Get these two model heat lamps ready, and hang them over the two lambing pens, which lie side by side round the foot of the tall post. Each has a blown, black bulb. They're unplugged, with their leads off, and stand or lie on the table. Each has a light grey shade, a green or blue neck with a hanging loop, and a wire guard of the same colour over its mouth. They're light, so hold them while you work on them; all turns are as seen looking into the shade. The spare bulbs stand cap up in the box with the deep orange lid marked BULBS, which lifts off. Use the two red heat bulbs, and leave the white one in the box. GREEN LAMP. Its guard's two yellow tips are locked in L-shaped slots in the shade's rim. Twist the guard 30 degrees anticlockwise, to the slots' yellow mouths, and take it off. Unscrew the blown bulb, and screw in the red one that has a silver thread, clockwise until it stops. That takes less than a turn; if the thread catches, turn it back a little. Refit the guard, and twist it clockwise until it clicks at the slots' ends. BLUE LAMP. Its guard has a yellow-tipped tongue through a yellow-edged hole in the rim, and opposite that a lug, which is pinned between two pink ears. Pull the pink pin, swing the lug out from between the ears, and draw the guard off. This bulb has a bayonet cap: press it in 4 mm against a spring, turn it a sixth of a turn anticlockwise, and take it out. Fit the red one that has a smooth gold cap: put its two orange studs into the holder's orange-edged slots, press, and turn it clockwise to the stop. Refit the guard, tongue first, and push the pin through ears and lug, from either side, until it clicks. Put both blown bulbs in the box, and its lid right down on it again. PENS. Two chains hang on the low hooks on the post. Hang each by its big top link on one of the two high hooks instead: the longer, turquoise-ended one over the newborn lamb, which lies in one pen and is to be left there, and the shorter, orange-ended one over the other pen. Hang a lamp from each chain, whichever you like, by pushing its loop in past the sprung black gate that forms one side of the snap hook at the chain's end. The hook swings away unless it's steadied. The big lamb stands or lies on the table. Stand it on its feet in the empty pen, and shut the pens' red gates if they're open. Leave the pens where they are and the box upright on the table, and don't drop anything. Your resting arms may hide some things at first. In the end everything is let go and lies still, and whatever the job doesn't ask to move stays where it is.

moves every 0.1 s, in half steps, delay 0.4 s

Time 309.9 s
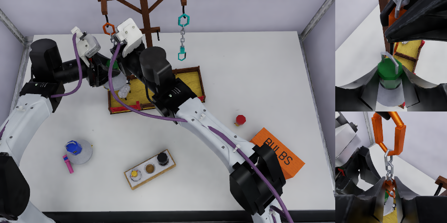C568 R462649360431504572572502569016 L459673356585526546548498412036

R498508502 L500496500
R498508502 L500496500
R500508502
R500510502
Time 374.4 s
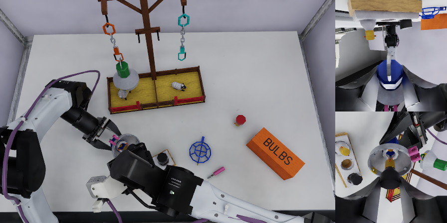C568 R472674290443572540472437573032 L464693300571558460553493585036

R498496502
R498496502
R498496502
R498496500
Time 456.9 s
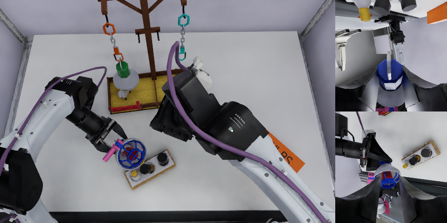C568 R496650306455578543582555484035 L471680295566565462561483578036

R516462579595392553500 L543496600616522532490
R509454591607402558500 L550490617623516527490
R505456598617412558500 L561486633627508521490
R504458602623420559500 L568490646629502515490
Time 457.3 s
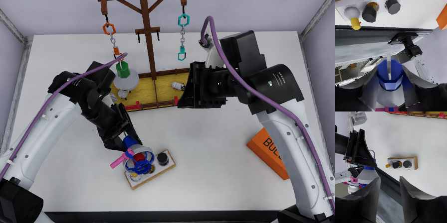C568 R510650320433569529574561528035 L477675295549585481579466551036

R498462606625428555500 L578496658632492509490
R496468610623436553500 L589490671634486501490
R487464601606448546500 L602480686637476489490
R479458591590456539500 L614460696641468478490
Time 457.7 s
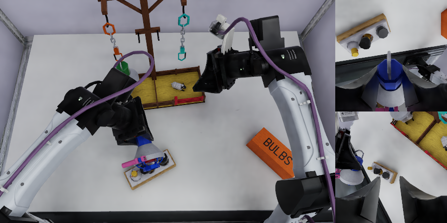C568 R518655335415548521548554569035 L485675301539591516589459519036

R470446574568464532500 L621454705638460465490
R463442562553468525500 L629464707634454459490
R468440530537472522500 L633482703627448453490
R472446500527474517500 L633490699621444444490
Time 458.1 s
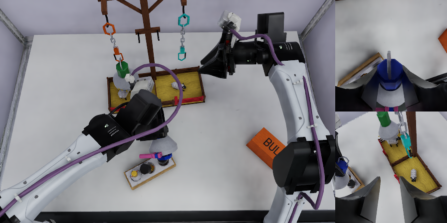C568 R521662354405526518526527593035 L495683312536577553592461494036

R477452477519476517500 L616480695609446444490
R478448471517476517500 L598466692599446441490
R477448473517478517500 L578442682587452443490
R477450473517478515500 L555418665573460446490
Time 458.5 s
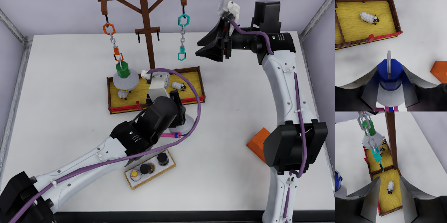C568 R520661367403519518520511597035 L509688329537551578590460484036

R481452475515480515500 L525404636557466453490
R483458475511482513500 L506408606540478458490
R485464479509486511500 L490410580532480466490
R489470481508490506500 L477420563528480469490
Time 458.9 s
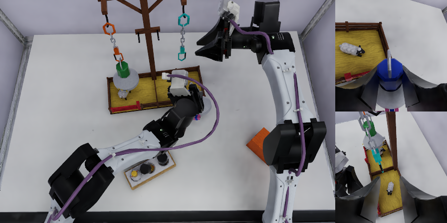C568 R520661367403517516518509598035 L524699349531525592589458482036

R491476485506492504500 L467438548523478473490
R495482488 L474448535521480477490
R498484492 L485448525521482477490
R500490494 L489450523521484477490
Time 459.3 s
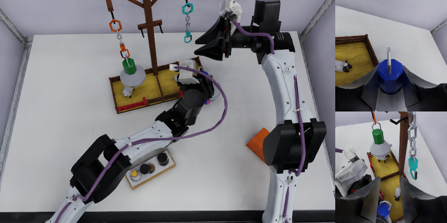C568 R519658365401512511512506599035 L530695361530512595585452479036

R502496496 L489450521521484477490
L489452517519488479490
L491452512517490481490
L496454508515494483490
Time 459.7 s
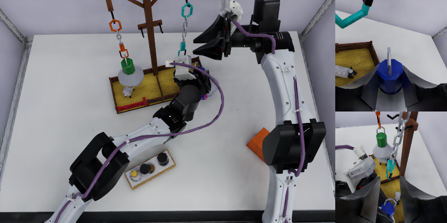C568 R517656364401510508509503600035 L528694364528511596585452481036

L498460506513496487490
L502470504509500490490
L502482502504502494490
L504492500
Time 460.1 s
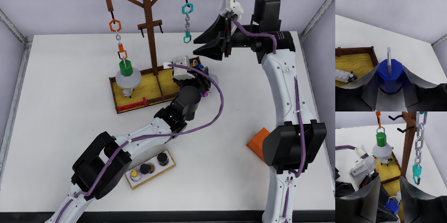C568 R517655363401510508509504600035 L527692365523505597584449483036

hold
R502502504
hold
hold
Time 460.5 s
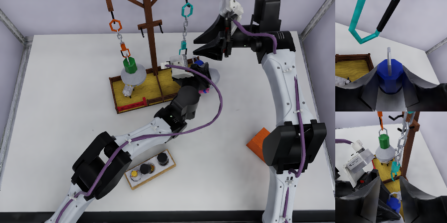C568 R517655363401510508509505600035 L527687366521499598582445482036

R502504502
R500504502
hold
hold
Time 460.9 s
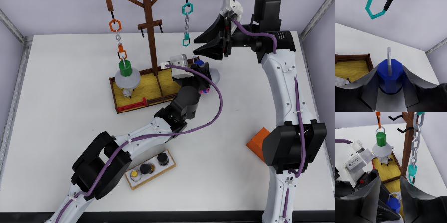C568 R517655363401510508509504600035 L527687366521499598582445482036

hold
hold
hold
hold
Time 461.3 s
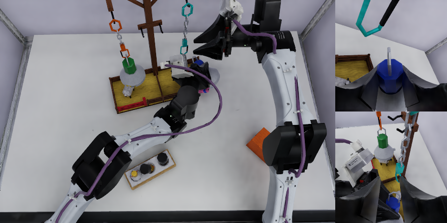C568 R518655364401510509509504599035 L527687366521499598582445482036

hold
hold
hold
hold
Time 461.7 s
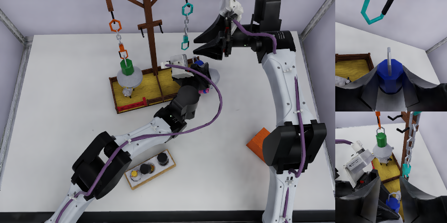C568 R518655364401510509509504599035 L527688366522500598582446482036

hold
hold
hold
hold
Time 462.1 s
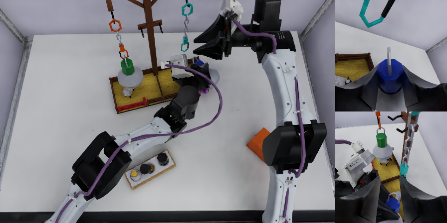C568 R518655364401510509509504600035 L527688366522500598582446482036

hold
hold
hold
hold
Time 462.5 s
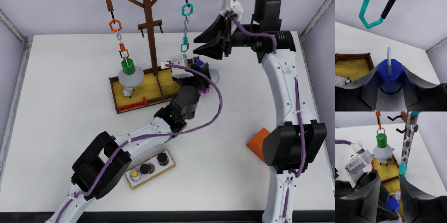C568 R518655364401510509509503600035 L527688366522500598582446482036

hold
hold
hold
hold
